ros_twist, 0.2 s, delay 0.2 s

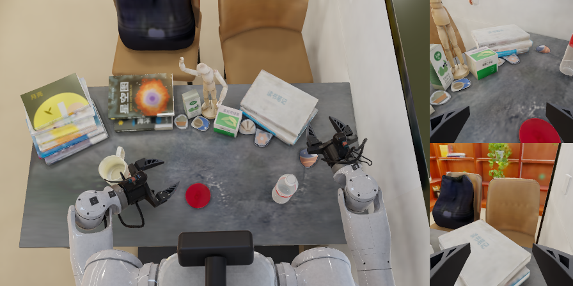R 461 -315 215, 93 25 -26, 26 -97 1, 65. L 323 150 169, 51 -73 -46, -81 -58 2, 90. Camera 13 -9 1305, 34 1 -94, -1 -100 -2

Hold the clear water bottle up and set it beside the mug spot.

right_twist: {linear: {x: -0.038, y: -0.008, z: 0.015}, angular: {x: 0.00, y: 0.00, z: 0.00}}
right_gripper: {position: 0.062}
left_twist: {linear: {x: -0.006, y: -0.041, z: -0.002}, angular: {x: -0.04, y: -0.01, z: -0.10}}
left_gripper: {position: 0.090}
